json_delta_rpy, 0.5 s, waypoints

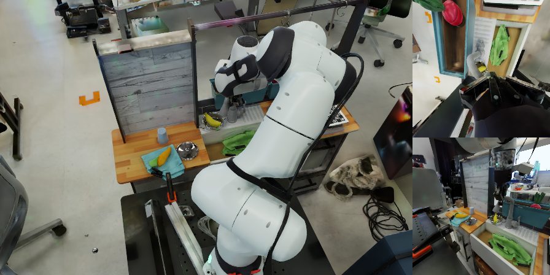R 625 -166 189, 15 5 -99, -97 -20 -16, 0. Camera -274 148 1166, 60 -14 -79, -22 -98 0

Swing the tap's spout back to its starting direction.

{"arm": {"position": {"x": 19.1, "y": 20.9, "z": 7.3}, "rotation": {"roll": -0.7, "pitch": -1.0, "yaw": -0.4}}}
